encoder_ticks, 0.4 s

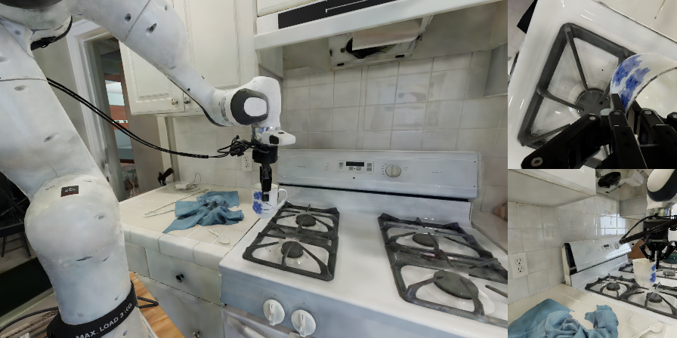R joints -8 -16 -1 -142 1 125 38, 434 -67 163, -1 3 -100, 73 68 2, 5. Camera -41 -458 396, 72 66 -22, 67 -74 -4
1955,1862,2032,437,2061,3475,2477,5

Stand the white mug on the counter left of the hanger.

2022,1793,2073,389,2086,3467,2423,0
